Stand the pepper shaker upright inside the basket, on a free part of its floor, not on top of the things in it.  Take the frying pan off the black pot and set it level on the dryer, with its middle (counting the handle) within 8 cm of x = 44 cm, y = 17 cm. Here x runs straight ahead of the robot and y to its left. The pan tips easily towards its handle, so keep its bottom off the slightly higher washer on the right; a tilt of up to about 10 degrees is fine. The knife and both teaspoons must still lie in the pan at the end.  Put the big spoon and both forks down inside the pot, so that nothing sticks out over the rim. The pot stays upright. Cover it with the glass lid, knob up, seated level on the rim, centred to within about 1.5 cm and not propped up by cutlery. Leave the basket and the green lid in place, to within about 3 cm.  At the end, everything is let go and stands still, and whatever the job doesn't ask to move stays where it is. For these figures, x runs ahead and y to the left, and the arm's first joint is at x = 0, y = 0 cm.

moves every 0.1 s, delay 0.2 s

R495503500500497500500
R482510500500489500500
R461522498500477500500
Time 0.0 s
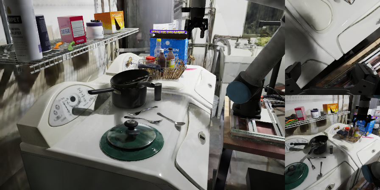C523 R572543553501600500588499548085

R438537492500462500500
R417554482500449500500
R401570467499438500500
R420560469499450500500
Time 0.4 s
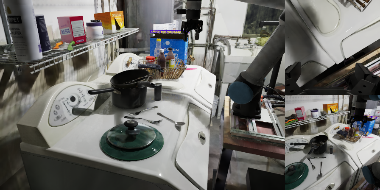C523 R562548553501600500575499566085

R417569454499445500500
R419577441499443500500
R437563449500454500500
R439570438500452500500
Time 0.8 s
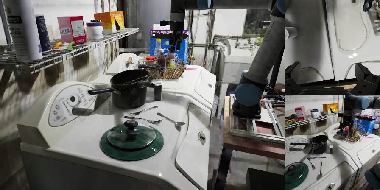C523 R540564545500600500537500593085

R446571433500453500500
R453569432500455500500
R464558442500463499500
R477542458500475499500
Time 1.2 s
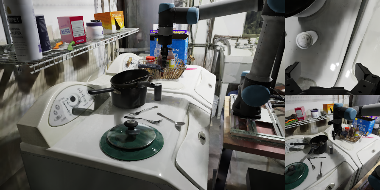C523 R525580530499600500497500600085

R488527474499485499500
R495516486499492499500
R499509493499496499500
R501506496
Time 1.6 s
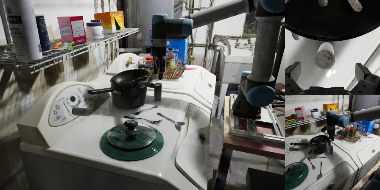C523 R519589521499600500477500597085

R502505498
R502504498
R502503499
hold
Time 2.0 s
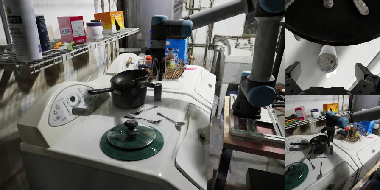C523 R519590520500600500475500597085

hold
hold
hold
hold
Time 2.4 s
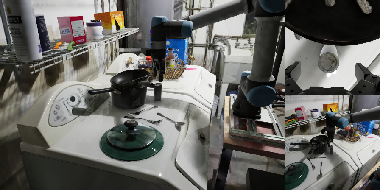C523 R519590520500600499475501597085

R500508501
R501526500
R502535500
R502532500
R501523500
R501513500
R500507500
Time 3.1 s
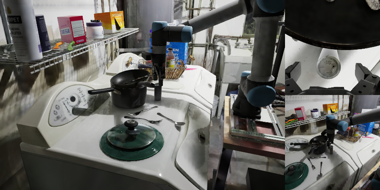C523 R520598520500600499475501597085

R500503500
hold
hold
R500501500501500500460
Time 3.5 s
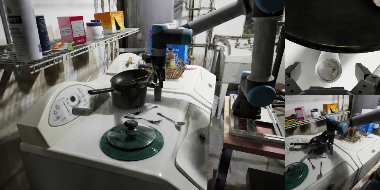C523 R520599520500600499475501597085

R500501500501500500460
R500501500500500500460
hold
R500500500500500500460
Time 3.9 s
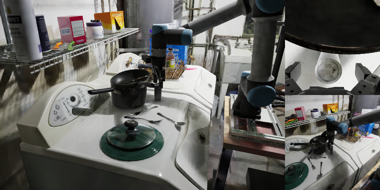C523 R520600520500600500475500597077

R500500500500500500460
R500499501500500500460
R500499501500500500460
R500500501500500500460
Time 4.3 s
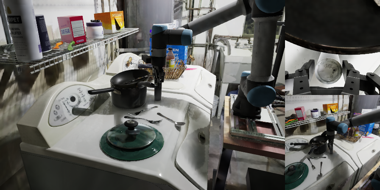C523 R520600520500600500475500597041

R500500500500500500463
R500500500500500500463
R500493507500504500463
R502475524500515500490
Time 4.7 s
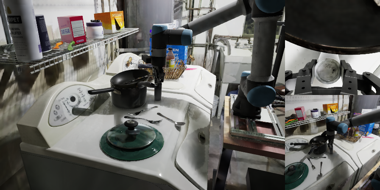C523 R520600520500600500475500597038

R507450546500530500490
R514425566500545500490
R523408577500554501490
R521424562500544501490
R525427556500542501490
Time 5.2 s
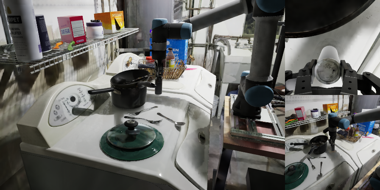C523 R522588531501600500502500600038

R523442542501533501490
R517458529501524501490
R511472518501515501490
R506483510500508501490
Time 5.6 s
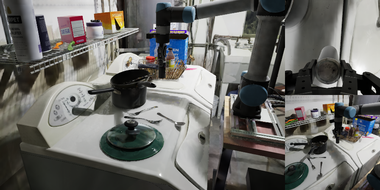C523 R528571545501600500536500593038

R502490505500504501490
R501493502
R500495501
R500496500
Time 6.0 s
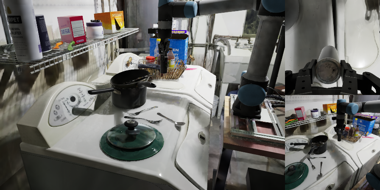C523 R529569546500600500541500591038

R499497500
hold
hold
hold
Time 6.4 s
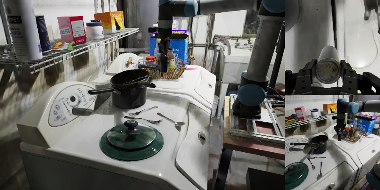C523 R529568547500600500541500591038

R500500509500503499490
R502498535500511499490
R507495572500523499490
R517492611500536499490
R530490644500548499490
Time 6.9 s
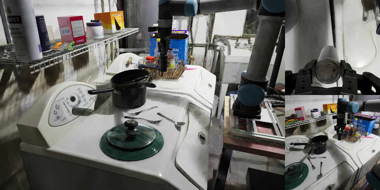C523 R529567551500600500546500589038

R528492620500540500490
R542492630500544500490
R552492628500544500490
R544494600500534499490
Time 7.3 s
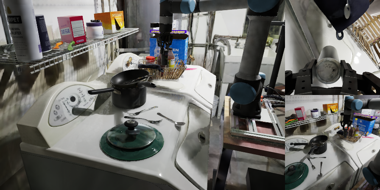C523 R536564585499600500576500564038

R548495593500533499490
R541497572499525499490
R530499550499518499490
R520500532499511500490
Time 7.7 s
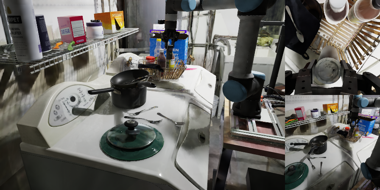C523 R547562608500600500591500541038

R511501517500506500490
R505502509
R502503504
R501503502
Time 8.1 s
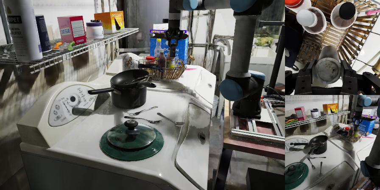C523 R550561614499600500594500534038

R500503501
R500503501
R500503500
R500502500
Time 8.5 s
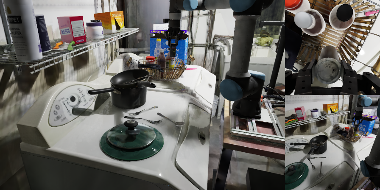C523 R550561614499600500594500534038

hold
hold
hold
hold
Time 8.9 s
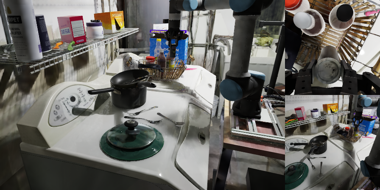C523 R550563614500600500594500534038

hold
R499510501
R498536503
R497569504
R498597503
R501608499
R502595496
R503568495
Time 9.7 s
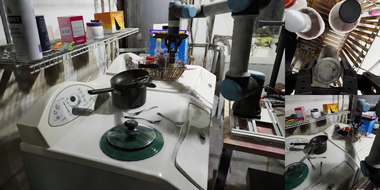C523 R550579615500600500594500534038

R502542496
R502522497
R501510499
R500504499
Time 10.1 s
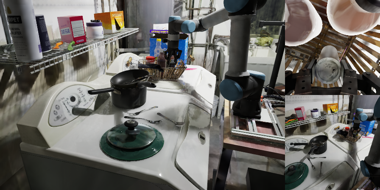C523 R551595614500600500594500534038

hold
hold
R500500500500500500521
R500499500500500500521
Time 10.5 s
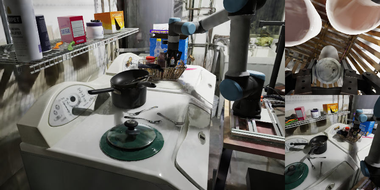C523 R551596614500600500594500534038

R500499500500500500521
R500499500500500500521
R500493500500500500521
R500487500500500500507
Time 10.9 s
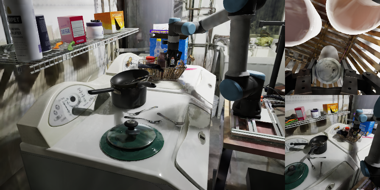C523 R551596614500600500594500534051

R500481500
R499476501
R499473501
R499477501
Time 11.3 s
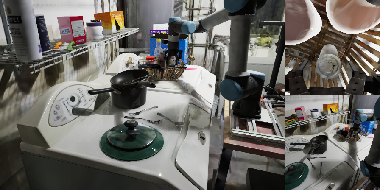C523 R551594614500600500594500534058

R499483501
R500488501
R500492500
R500494500
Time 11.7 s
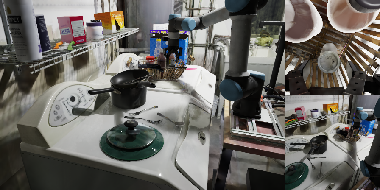C523 R551590614500600500594500534058

R500495501
R499496501
R499497501
hold
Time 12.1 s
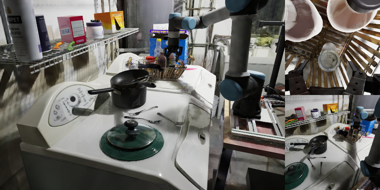C523 R551589614500600500594500534058

hold
hold
hold
hold
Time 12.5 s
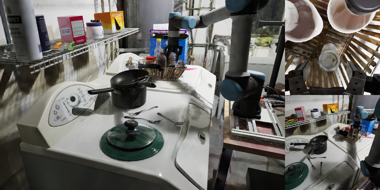C523 R550588614500600500594500534058

R496494495501499499500
R486476482507497498500
R472449463516494497500
R459417439526491498500
R453387414534489500500
R462404427529490501500
R467388412532490506500
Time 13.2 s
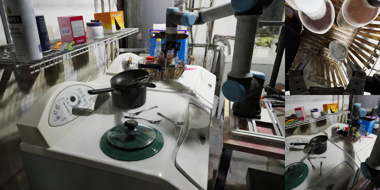C523 R543575604502599515592492539058

R479417434523493506500
R484402421526493510500
R492394415526493514500
R496414431521494512500
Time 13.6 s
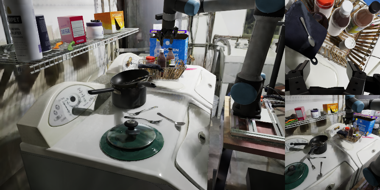C523 R535550585496592538589486543058

R502416432519495513500
R505434447514496511500
R505454463510497508500
R504471477506498505500
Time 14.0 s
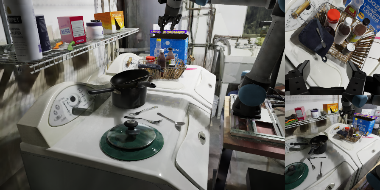C523 R534529568485583554588487545058

R502484488503499503500
R501492494
R500497497
R500499499
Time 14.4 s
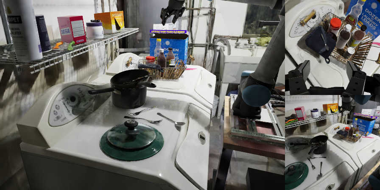C523 R535522562480579558588489546058

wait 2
R495503497
R481513486
R461527468498500499500
R439545445497501499500
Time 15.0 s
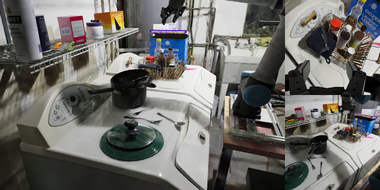C523 R534522561480579558588489546058

R421564419497501499500
R434555429497501499500
R430568409
R450552430
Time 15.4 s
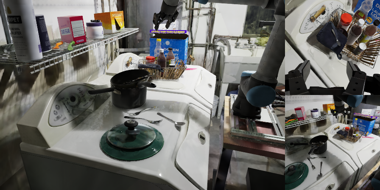C523 R518534546481581556588490545058

R447567408
R447580388501500499500
R459568406
R463577392502500500500
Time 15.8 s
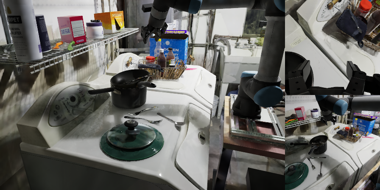C523 R505549524481581555589490545058

R476557420
R480562413502499500500
R486561415503499500500
R490553427
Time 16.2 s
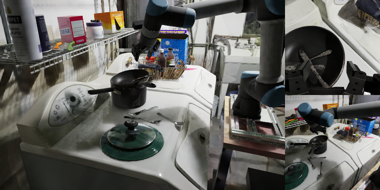C523 R498562504481580556589489545058

R494540447
R497526467
R498516483
R499509492
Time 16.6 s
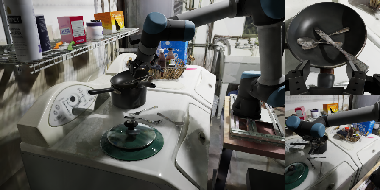C523 R496573488480579558588489546058

R499506497
R500505499
R500504500
R500502500
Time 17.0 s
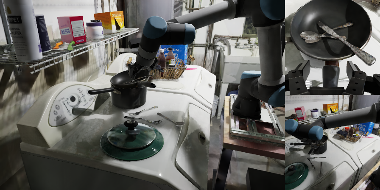C523 R495575486480579558588489546058

hold
hold
hold
hold
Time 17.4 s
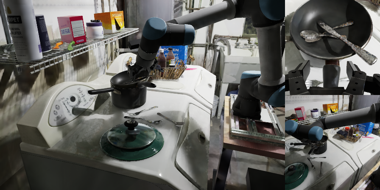C523 R496577486480579558588488546058

hold
R502512501
R507534503499499501500
R510545504
R510540504
R508529503
R505518502
R503510502
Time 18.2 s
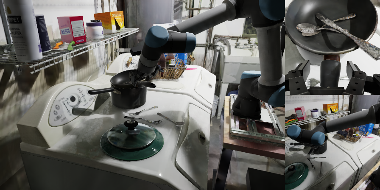C523 R497585487479579558588489546058

R501506501
R501504501
hold
hold
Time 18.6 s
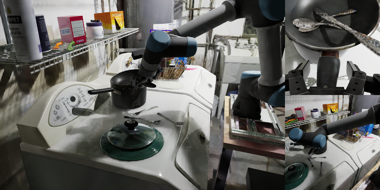C523 R498587487479579557588489547058

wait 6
R499498500
hold
R499499500500500500460
R500500500500500500460
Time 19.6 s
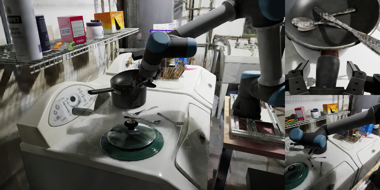C523 R498587487480579557588489547058

R500500500500500500460
hold
R500501500500500500460
R500501500500500500465
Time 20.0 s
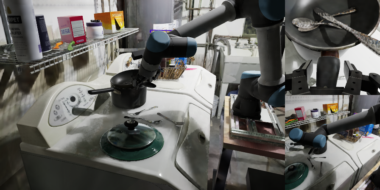C523 R498587487479579557588489547036

R500501500500500500465
R500501500500500500465
R500494500500500503490
R499488500500500506490
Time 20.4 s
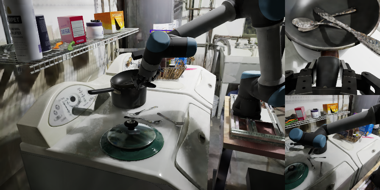C523 R498587487479579557588489547035

R499483500500500508490
R499477500501500510490
R499474500501500511490
R499472499501500511490
R499471499501500511490
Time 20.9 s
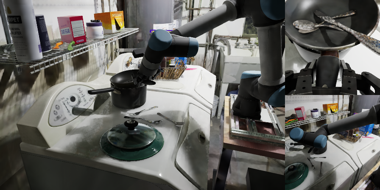C523 R498584487475578557588494546035

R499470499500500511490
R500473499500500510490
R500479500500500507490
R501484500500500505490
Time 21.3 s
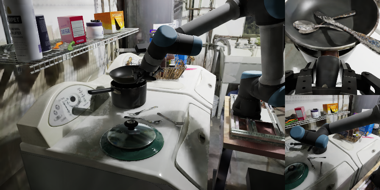C523 R497579487469575558589501546035

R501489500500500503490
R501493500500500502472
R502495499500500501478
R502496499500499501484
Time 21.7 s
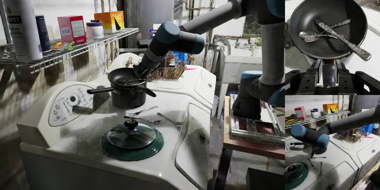C523 R497576487466574558589505546017

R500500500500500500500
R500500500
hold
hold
